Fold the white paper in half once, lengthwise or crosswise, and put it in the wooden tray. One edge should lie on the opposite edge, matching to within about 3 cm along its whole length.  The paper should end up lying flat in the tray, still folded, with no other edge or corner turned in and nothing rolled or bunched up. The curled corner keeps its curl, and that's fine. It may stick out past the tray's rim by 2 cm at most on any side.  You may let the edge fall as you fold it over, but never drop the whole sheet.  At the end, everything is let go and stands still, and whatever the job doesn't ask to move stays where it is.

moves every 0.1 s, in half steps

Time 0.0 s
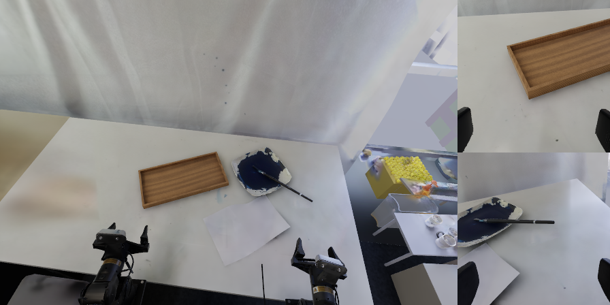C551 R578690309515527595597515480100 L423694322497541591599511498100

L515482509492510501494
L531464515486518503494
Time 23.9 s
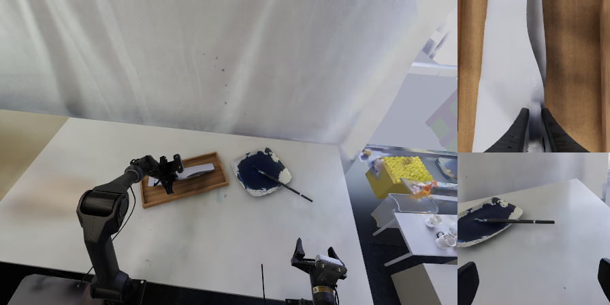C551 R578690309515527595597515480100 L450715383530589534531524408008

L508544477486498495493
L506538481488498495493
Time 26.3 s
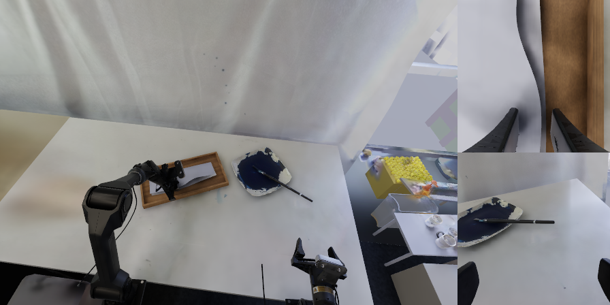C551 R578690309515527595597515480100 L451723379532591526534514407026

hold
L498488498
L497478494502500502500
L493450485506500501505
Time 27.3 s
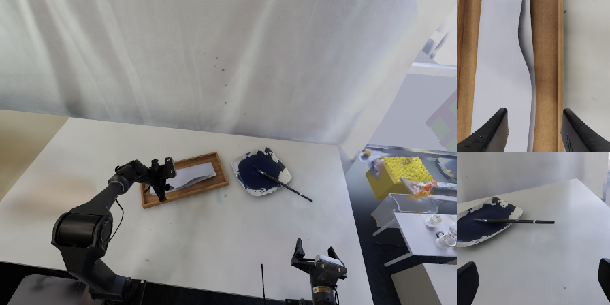C551 R578690309515527595597515480100 L448699369533587537532526409043

L489442471510500501500
L493468485506500501500
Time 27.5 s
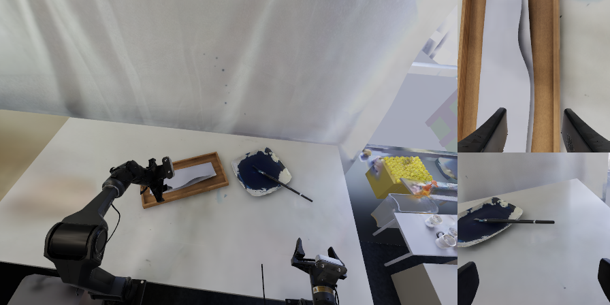C551 R578690309515527595597515480100 L448695366533586538532528409044

L493484493
L496492498
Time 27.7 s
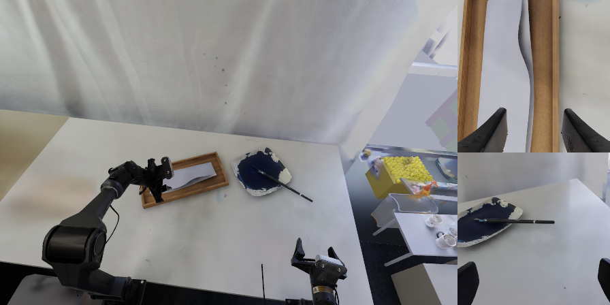C551 R578690309515527595597515480100 L448694366533586539532528410044

L496494500
L496492500
L496492500
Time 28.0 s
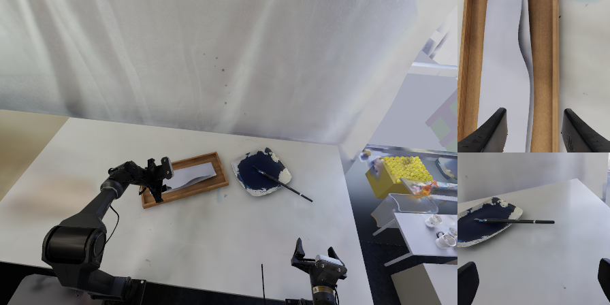C551 R578690309515527595597515480100 L447694365533586539532529410044

L498494500
L498496502
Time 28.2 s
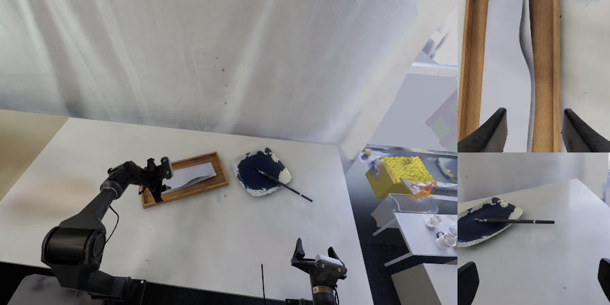C551 R578690309515527595597515480100 L447693365533586539532529410044

hold
hold
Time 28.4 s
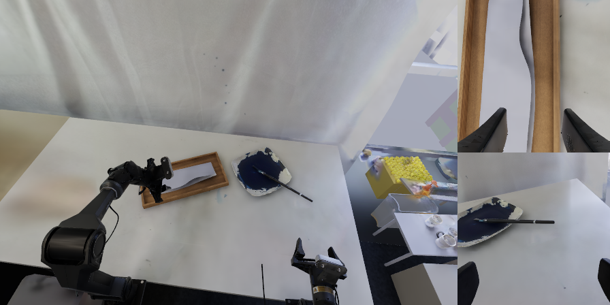C551 R578690309515527595597515480100 L447693365533586539532529410044

hold
hold
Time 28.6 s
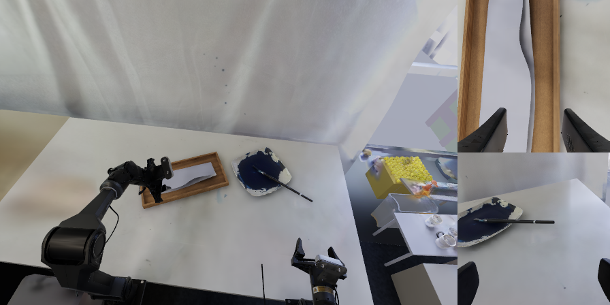C551 R578690309515527595597515480100 L447693365533586539532529410044

hold
hold
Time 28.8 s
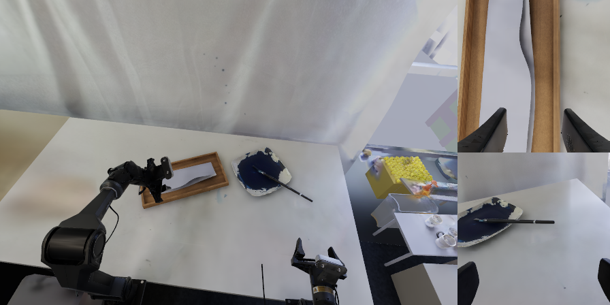C551 R578690309515527595597515480100 L447693365533586539532529410044

hold
hold
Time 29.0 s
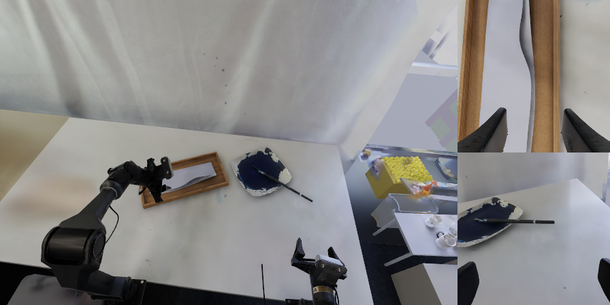C551 R578690309515527595597515480100 L447693365533586539532529410044

hold
hold
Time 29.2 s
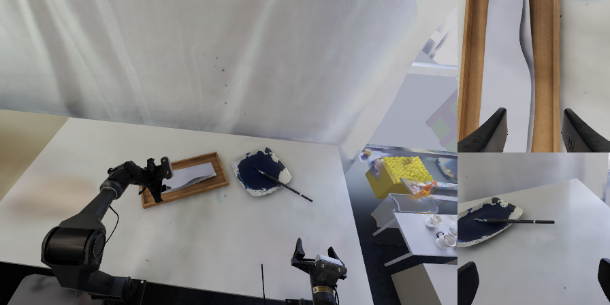C551 R578690309515527595597515480100 L447693365533586539532529410044

hold
hold
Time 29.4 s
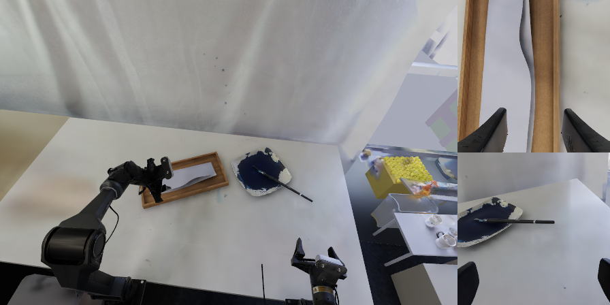C551 R578690309515527595597515480100 L447693365533586539532529410044

done
